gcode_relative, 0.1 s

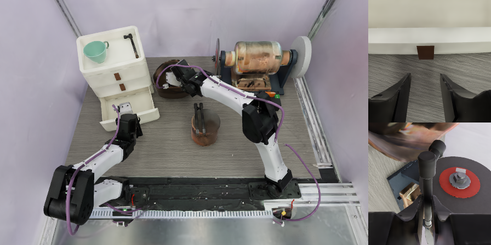R 477 -39 163, 77 -9 -63, 63 -5 78, 11. L 294 283 52, 80 19 -57, 22 -98 -1, 37. Camera -175 30 909, 49 2 -87, -4 -100 -4

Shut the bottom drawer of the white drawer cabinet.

T1 G91 G1 X0.0 Y0.0 Z0.0 A0.0 B0.0 C0.0 S0.0
T2 G91 G1 X0.0 Y0.0 Z0.0 A0.0 B0.0 C0.0 S38.2
